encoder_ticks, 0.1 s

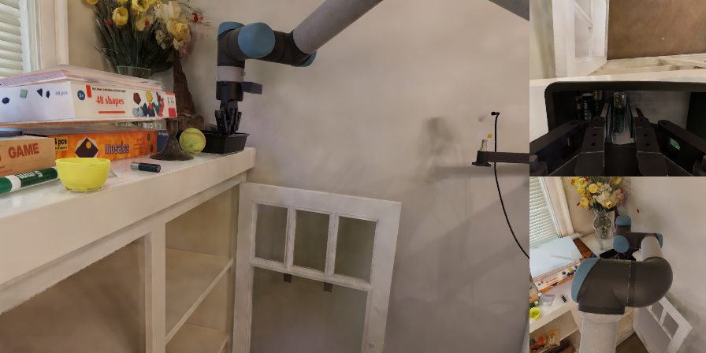R joints -238 -35 56 -111 -91 141, 545 -623 32, -1 -1 -100, 32 95 -1, 21. Camera 458 325 103, -2 -98 -18, -100 1 6
-659,1650,2684,781,1018,3648,21

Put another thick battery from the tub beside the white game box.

-660,1654,2690,772,1020,3647,21
